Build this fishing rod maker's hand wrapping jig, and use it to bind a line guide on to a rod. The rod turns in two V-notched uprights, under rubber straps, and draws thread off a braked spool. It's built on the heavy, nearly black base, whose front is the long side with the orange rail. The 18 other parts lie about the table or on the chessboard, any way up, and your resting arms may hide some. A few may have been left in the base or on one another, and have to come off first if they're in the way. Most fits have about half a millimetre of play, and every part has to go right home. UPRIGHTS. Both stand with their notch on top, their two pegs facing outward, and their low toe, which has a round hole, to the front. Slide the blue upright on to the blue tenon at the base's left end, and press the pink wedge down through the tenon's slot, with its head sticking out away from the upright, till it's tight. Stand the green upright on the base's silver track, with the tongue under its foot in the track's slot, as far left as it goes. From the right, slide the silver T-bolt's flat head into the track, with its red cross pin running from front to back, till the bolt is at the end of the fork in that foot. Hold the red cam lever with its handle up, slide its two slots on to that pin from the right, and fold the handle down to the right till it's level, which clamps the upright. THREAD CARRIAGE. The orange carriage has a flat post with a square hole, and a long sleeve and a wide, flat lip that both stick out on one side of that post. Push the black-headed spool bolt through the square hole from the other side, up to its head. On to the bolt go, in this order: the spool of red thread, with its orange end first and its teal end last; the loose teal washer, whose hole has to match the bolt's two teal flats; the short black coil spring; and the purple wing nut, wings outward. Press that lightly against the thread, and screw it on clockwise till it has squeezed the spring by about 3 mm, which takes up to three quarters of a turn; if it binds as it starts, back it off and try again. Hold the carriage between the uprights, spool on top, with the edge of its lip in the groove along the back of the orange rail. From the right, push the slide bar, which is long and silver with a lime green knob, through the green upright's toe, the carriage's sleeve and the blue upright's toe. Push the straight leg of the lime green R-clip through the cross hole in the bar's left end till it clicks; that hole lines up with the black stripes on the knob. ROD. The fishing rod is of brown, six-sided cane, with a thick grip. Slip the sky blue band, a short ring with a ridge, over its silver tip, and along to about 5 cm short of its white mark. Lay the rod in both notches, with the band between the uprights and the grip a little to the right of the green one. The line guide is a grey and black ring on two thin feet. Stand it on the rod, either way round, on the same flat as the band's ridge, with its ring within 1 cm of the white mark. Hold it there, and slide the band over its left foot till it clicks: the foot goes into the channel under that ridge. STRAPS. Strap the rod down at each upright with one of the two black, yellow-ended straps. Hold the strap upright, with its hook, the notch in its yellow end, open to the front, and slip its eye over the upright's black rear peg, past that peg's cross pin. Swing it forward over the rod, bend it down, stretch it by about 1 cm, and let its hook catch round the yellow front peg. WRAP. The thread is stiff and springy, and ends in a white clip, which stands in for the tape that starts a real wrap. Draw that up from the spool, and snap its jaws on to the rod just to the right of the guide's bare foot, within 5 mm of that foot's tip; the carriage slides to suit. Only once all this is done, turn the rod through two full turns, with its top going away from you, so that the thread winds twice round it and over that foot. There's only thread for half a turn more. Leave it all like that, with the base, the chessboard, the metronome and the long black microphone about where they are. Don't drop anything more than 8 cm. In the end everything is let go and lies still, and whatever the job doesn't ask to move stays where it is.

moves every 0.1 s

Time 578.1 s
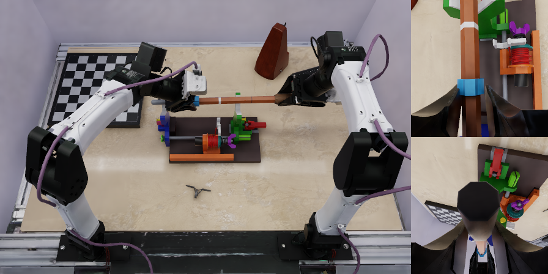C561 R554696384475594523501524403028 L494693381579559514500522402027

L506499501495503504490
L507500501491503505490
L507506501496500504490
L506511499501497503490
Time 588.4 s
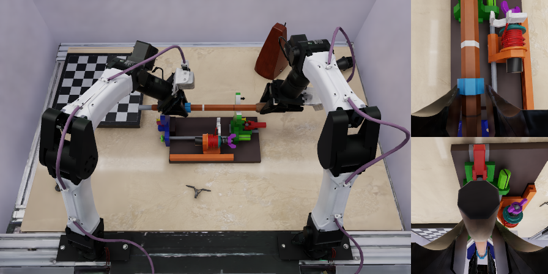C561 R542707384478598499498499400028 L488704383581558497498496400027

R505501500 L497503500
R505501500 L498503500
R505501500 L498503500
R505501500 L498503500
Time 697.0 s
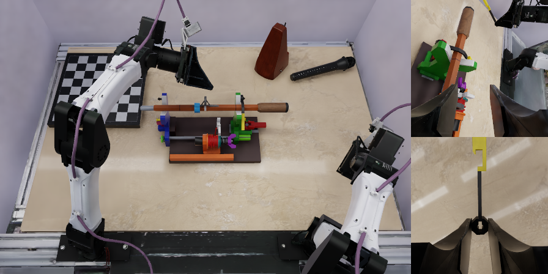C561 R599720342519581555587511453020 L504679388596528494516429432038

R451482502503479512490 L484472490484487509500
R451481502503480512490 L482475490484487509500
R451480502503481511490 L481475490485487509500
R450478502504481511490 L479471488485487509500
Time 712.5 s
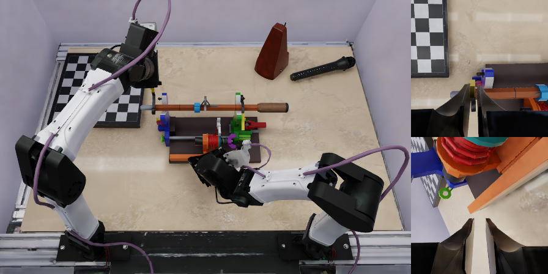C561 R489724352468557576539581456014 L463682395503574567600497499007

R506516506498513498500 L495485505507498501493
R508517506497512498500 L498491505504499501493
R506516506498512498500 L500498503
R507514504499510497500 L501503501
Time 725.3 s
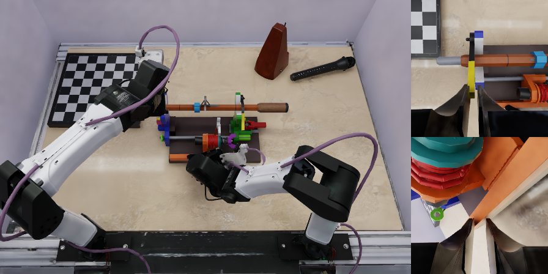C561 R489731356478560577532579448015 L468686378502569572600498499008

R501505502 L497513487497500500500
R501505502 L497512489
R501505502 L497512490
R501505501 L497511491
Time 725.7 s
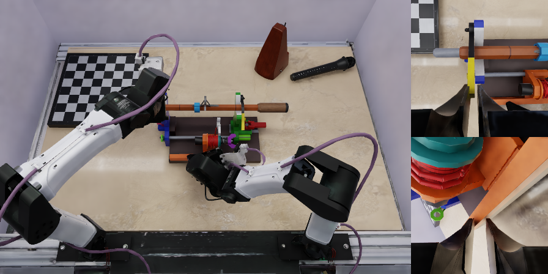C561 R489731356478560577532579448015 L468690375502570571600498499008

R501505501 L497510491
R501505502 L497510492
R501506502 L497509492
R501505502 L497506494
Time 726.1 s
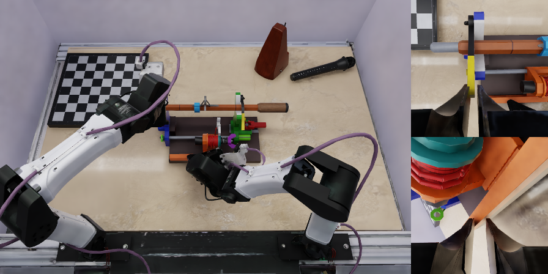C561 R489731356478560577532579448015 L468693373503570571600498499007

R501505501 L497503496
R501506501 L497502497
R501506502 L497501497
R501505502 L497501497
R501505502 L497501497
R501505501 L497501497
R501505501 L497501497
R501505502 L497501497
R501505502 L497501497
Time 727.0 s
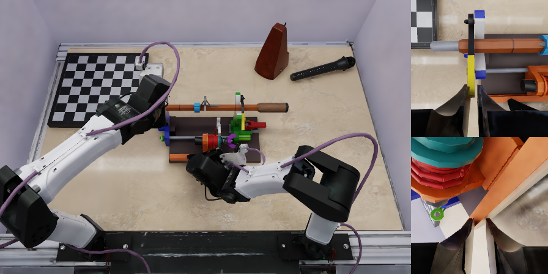C561 R489731356478560577532579448015 L468693373502571571600498499007

R501505502 L498501498
R501505502 L498501498
R501505502 L498501499
R501506501 L498501499
R501505502 L499501499
R501505502
R501505502 L498506497
R501505501 L497511495498500500500
R501505502 L497511495
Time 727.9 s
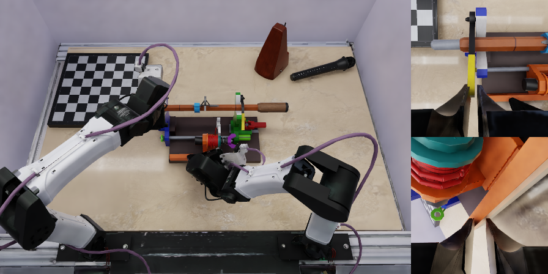C561 R489731356478560577532579448015 L467694372503571571600498499007

R501505502 L499513496501500501500
R501505501 L500514497503500501500
R501505501 L500515497505500501500
R501505502 L500510499504499501500
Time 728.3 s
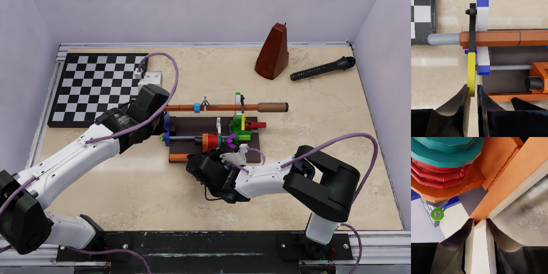C561 R489731356478560577532579448015 L467698370503569572600497498007

R501505502 L500507501508499501500
R501505501 L500506501511499501500
R501505502 L501507501515499501500
R501505502 L501506502517499501500
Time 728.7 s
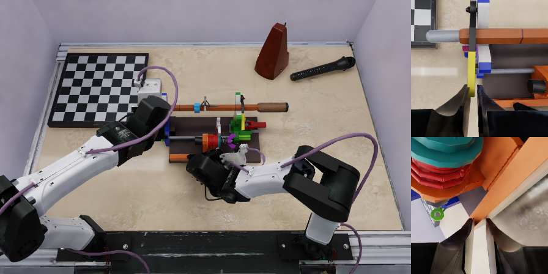C561 R489731356478560577532579448015 L467700370503562579600496499007

R501505502 L501503504513499501490
R501505502 L501500505508499502492
R501505501 L501498505504500502493
R501505501 L501498504503500503493
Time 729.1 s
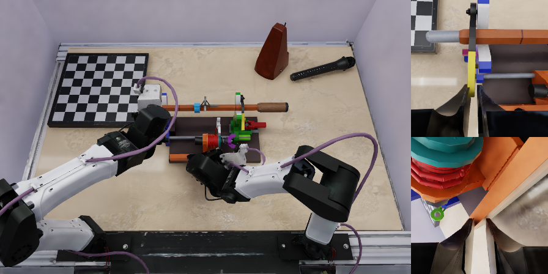C561 R489731356478560577532579448015 L467701369503556583600496499007

R501505502 L501499504502500503493
R501505502 L501499503502500503493
R501505501 L501499503
R501505502 L501499503
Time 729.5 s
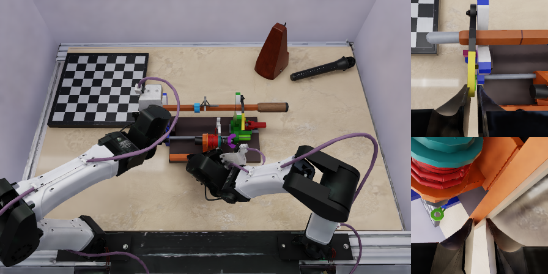C561 R489731356478560577532579448015 L467701370502555583600498499007

R501505502 L500499503
R501505501 L500499502
R501505501 L500499502
R501505502 L500499501
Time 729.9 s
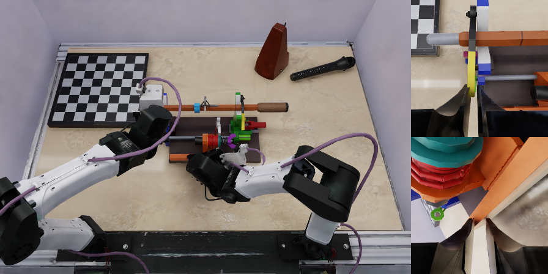C561 R489731356478560577532579448015 L467701370502555584600499499007

R501505502
R501505502
R501505502
R501505501
R501506501
R501505502
R501505502 L501501500503500499493
R501506501 L501503499505499500493
R501505502 L501505498508499500493
R501505502 L502504497509500500493
R501505501 L501505496508500500493
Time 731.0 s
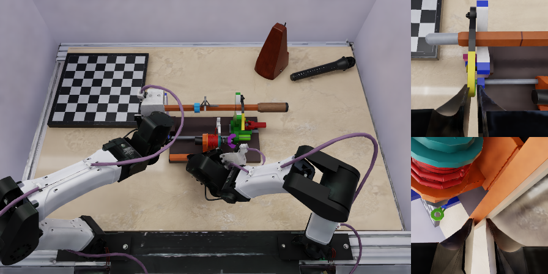C561 R489731356478560577532579448015 L467702370500549587600500500007

R501506501 L501505495507501500493
R501506502 L501506495507501500493
R501505501 L501506493507501500493
R501505502 L500504494504502501493
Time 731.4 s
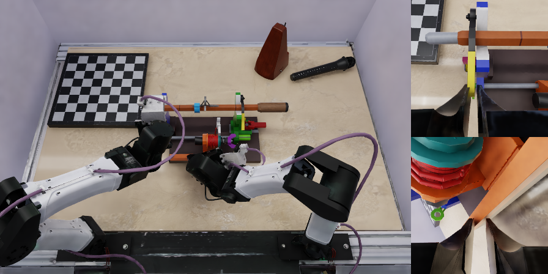C561 R489731356478560577532579448015 L467704370500541591600499501007

R501505502 L500503495
R501505501 L500502495
R501505501 L500502495
R501506501 L500503495
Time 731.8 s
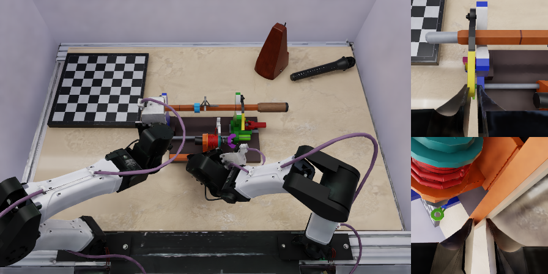C561 R489731356478560577532579448015 L467704370500540592600500501007

R501505502 L500502496
R501505502 L500502496
R501505502 L501502497
R501505502 L501502498
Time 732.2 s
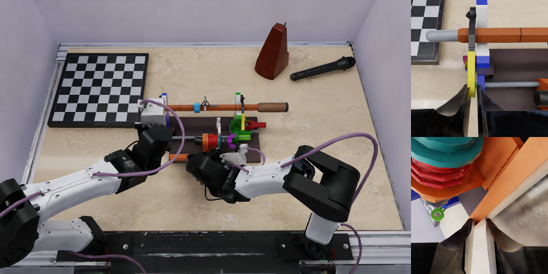C561 R489731356478560577532579448015 L467704369500540592600500500007

R501505501 L501502498
R501505502 L501502499
R501505502 L501502499
R501505502 L501502499
R501505501
R501505501
R501505502
R501506502
R501505502
R501505502 L501503499503500500493
R501505501 L501506499506500500493
R501505501 L501507499509500500493
R501506501 L501507501510500500493
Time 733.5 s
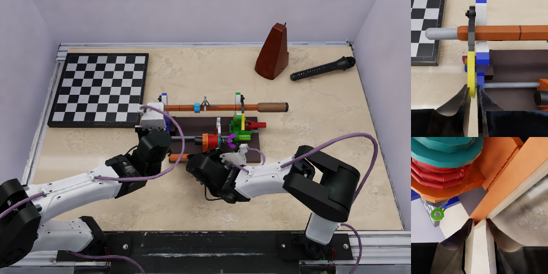C561 R489731356478560577532579448015 L467705368501536593600499499007

R501505502 L501506502510500500493
R501505502 L501506503510500500493
R501505502 L501506504511499500493
R501505501 L500506504512499500493
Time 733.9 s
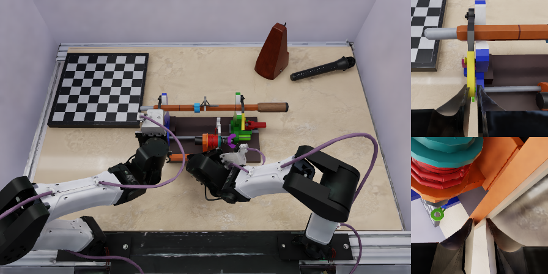C561 R489731356478560577532579448015 L467706368502525597600499499007

R501505501 L500506504512499500493
R501506502 L500506504511499501493
R501505501 L500506504511499501493
R501505502 L500506503511499501493
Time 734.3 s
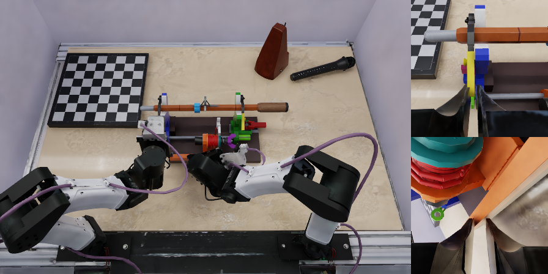C561 R489731356478560577532579448015 L468708369501514599600499499007

R501506502 L499504502508500500493
R501506502 L498503501505500501493
R501505501 L498501500
R501505502 L498502500
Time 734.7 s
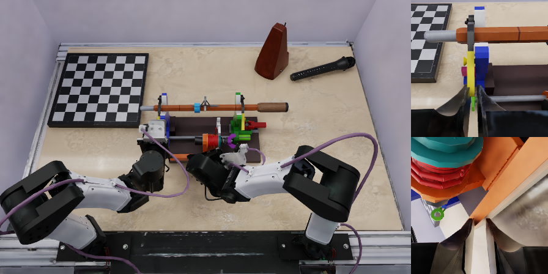C561 R489731356478560577532579448015 L468709370502510599600500498007

R501505502 L499502501
R501505502 L499502501
R501505501
R501505501
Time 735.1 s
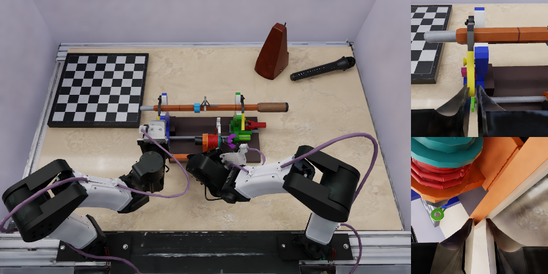C561 R489731356478560577532579448015 L468709370502509600600500498007

R501505502
R501506502
R501506501
R501505501
R501505502
R502505500 L499500502
R502504498500500497500 L499499505501499500493
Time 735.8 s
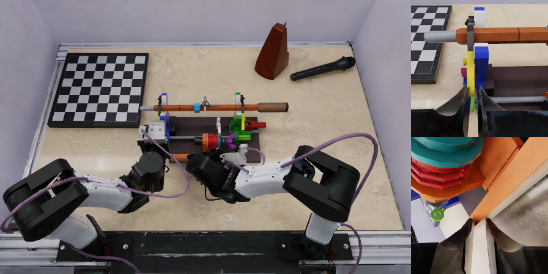C561 R489731356478560577532579448015 L468709370502508600600500498007

R503502496500500497500 L499498506
R504500495 L499497507
R505498493 L499497507
R506496492 L500497506
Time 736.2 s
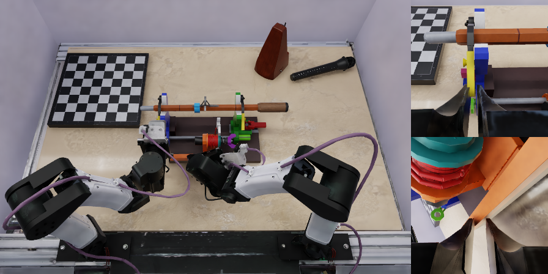C561 R489731356478560577532579448015 L468709370501508600600500499007

R508494490 L500497506
R509493489 L500497506
R509493490 L500497506
R508493492 L500497506
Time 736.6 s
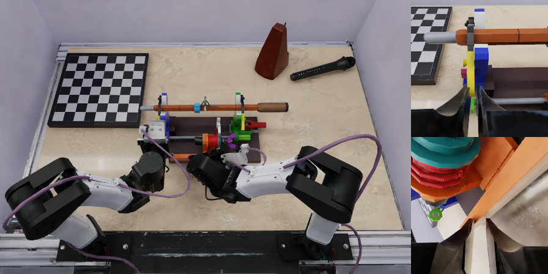C561 R490731356480561577534578447015 L468708370501508600600500499007

R506493493 L500497506
R505493493 L500498505
R505493493 L500499503
R505493494
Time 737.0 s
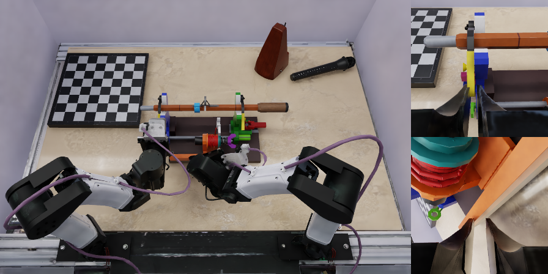C561 R490730355480561576535577447015 L468708371501507600600500499007

R504494495
R503494498
R502497500
hold
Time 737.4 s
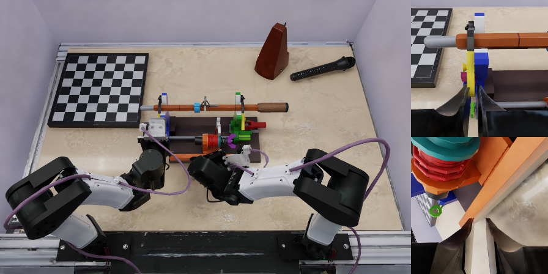C561 R491729354481561577535577448015 L468708372501507600600500499007

hold
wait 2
R498499501
R498499500
R498499500
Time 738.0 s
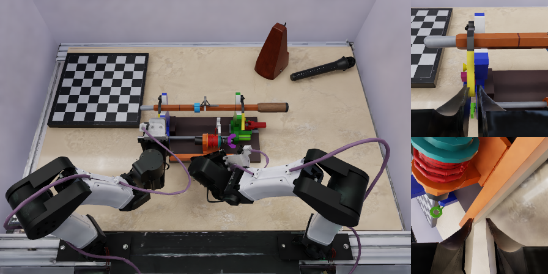C561 R491729354481561577535578448015 L468708372501507600600500499007

hold
hold
hold
hold
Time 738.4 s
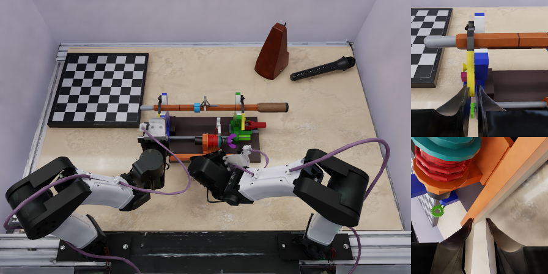C561 R491729354481560577534578448015 L468708372501507600600500499007

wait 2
L500500500500500500514
L500500500500500500513
L500500500501500500512
L502492501503501496500
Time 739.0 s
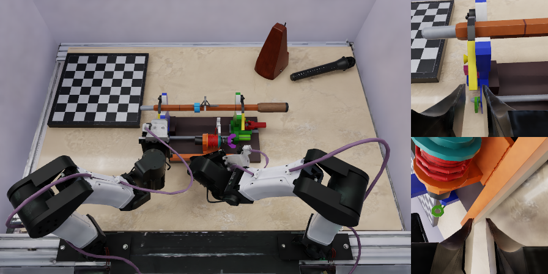C561 R491729354481560578534578448015 L467712371500512599600505499019

L503487501505501494500
L503486501505501494500
L502486501505500494500
R508489505500498499540 L502490495504500495500
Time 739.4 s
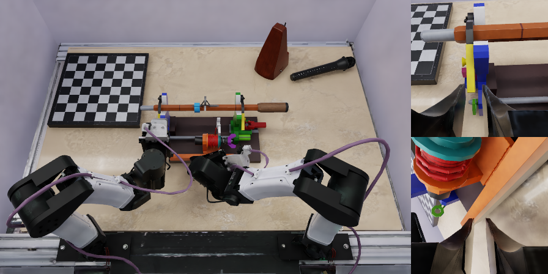C561 R491729354480560578534578448020 L468710372501510600600503499019

R516477509499496498540 L502495490503500496500
R516475510499496498540 L501499488502500497500
R519469511499493497534 L498498485
R520472508499490495530 L495495484
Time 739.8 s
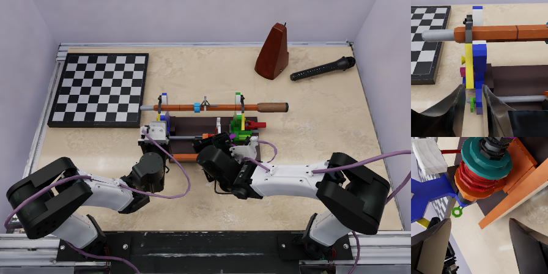C561 R496719358479558578534580450078 L468709369502507600600500498019

R523472508498487493516 L492491483
R524468509499485493500 L491493483
R523467509499483492500 L490498483497499503500
R521467508500481492500 L490503482496499504500
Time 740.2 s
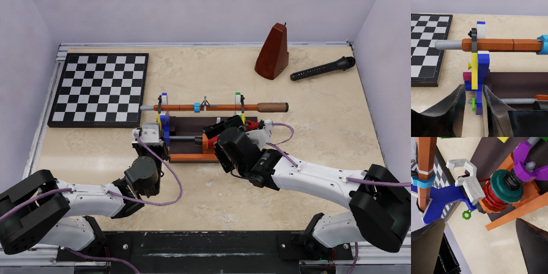C561 R505710362475559577541578453087 L466702366503504600600496498019

R511474505500484494500 L492508486495499505500
R510470506502482495500 L499508488495499505500
R511467508503481495500 L506506490495498505500
R517461513505479495500 L512501490496499504500
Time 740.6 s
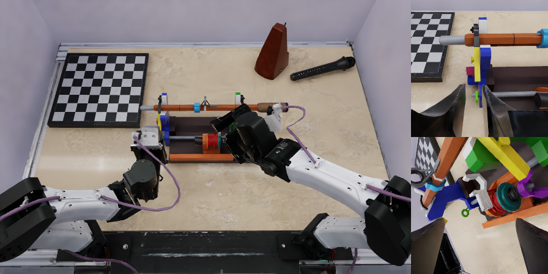C561 R512704365470560574550576459087 L466702363503506600600499497019

R511464510505483497500 L511497494498498502500
R509464508508480497500 L521496497499498500506
R511465507509478496500 L532499497500497500506
R513466509509479496500 L537502497499498500505
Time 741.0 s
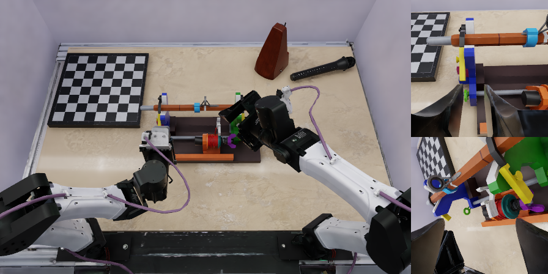C561 R519697369464558573558575469087 L473701362503507600600501497024

R515461513512479496500 L541503496
R511460510514477496500 L539500496501497498500
R509464509514477496500 L539499496501496497500
R510466509515478496500 L542500495501497498500
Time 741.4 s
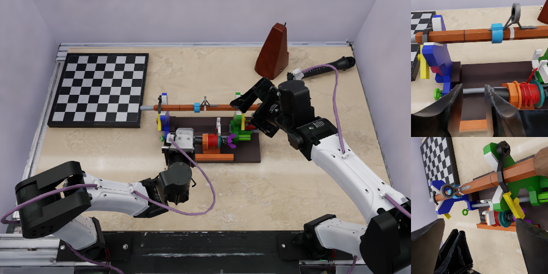C561 R526690374457554573565574483087 L486702361504507600600503496025

R509466508517478496500 L542499494501496497500
R507468507517479497500 L539498493501496497500
R507469508518479496500 L541500493501497498500
R507468509520479496500 L541501493501497500500
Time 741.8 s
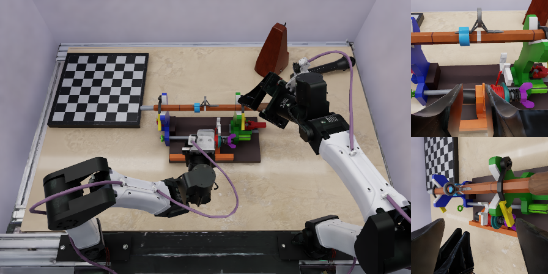C561 R531687375449549571569572500087 L500701360503505600600500497025

R505468510520481496500 L536503494500497501500
R506469512523481496500 L531507501500497501500
R507470512525480495500 L524510508500497502500
R509471513528479493500 L515511508500497502500
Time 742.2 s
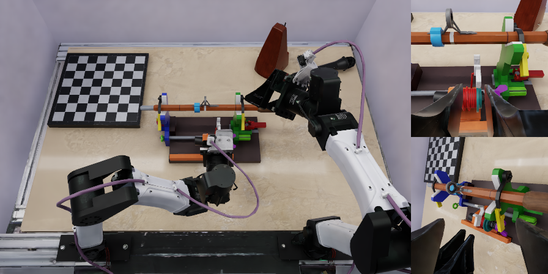C561 R535684377444542571572568516087 L509702360502504600600498498025

R509472512530479492500 L509509503
R506475510532479492500 L502503501
R505477508532480491500
R505483506532481491500
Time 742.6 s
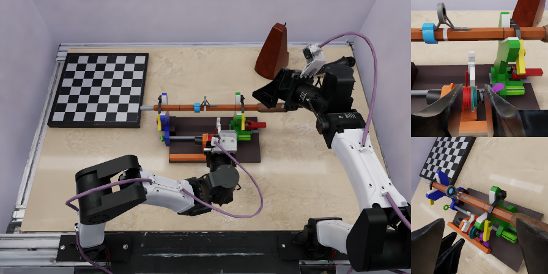C561 R539678381436529571572553544087 L511704361502504600600499498025

R505490503530482490500
R505494502530483489500
R504494501531484489500 L500503500
R503495500532485489500 L499505500
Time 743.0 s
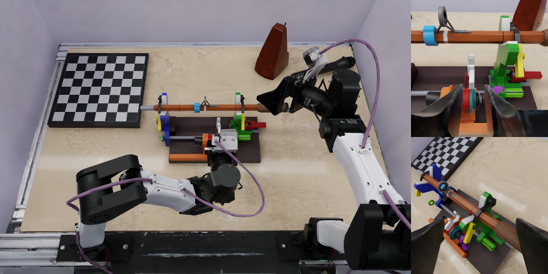C561 R542679382430519569571534562087 L512703361501504600600499500025

R502496499532485488500 L499504499
R502496498532486488500 L500502499
R501496497533487487500
R500500496533488487500
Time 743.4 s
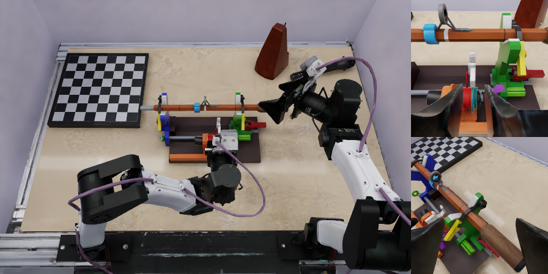C561 R543682382426510566567510574087 L511704361500504600600500500025

R499502495533489487500
R497504494533489487500
R496506493533489487500
R495511492532490486500
